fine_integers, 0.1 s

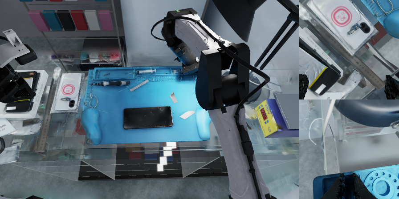R 471 -219 16, -7 -62 -78, -99 11 0, 11. L 327 325 156, 19 -19 -96, -70 -71 0, 86. Camera 54 -2 561, 48 -3 -87, -3 -100 2
47076,-21859,1594,17129,-19120,6029,1127,32672,32504,15575,27899,-11403,3747,8626

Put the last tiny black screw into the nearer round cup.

47390,-21767,1595,17138,-19216,6143,1002,32672,32496,15556,27887,-11397,3741,8598
